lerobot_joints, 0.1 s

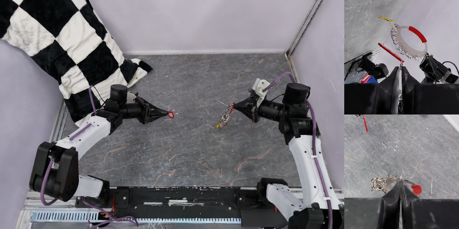R joints -4 56 50 -27 -58 -36, 267 -188 256, 50 82 -27, 87 -48 13, 1. L joints -17 79 44 -3 43 -87, 284 69 182, 35 -82 -45, 55 -20 81, 3. Camera -164 9 963, 49 3 -87, 1 -100 -3
{"right_j1.pos": -3.9, "right_j2.pos": 55.5, "right_j3.pos": 50.2, "right_j4.pos": -26.7, "right_j5.pos": -58.0, "right_j6.pos": -35.7, "right_grip.pos": 1, "left_j1.pos": -17.2, "left_j2.pos": 79.2, "left_j3.pos": 43.8, "left_j4.pos": -2.6, "left_j5.pos": 42.9, "left_j6.pos": -87.4, "left_grip.pos": 3}

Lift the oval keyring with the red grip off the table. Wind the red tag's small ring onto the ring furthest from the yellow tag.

{"right_j1.pos": 1.4, "right_j2.pos": 57.4, "right_j3.pos": 50.2, "right_j4.pos": -22.5, "right_j5.pos": -54.0, "right_j6.pos": -32.5, "right_grip.pos": 0, "left_j1.pos": -17.6, "left_j2.pos": 74.2, "left_j3.pos": 39.0, "left_j4.pos": 5.9, "left_j5.pos": 38.5, "left_j6.pos": -98.3, "left_grip.pos": 0}
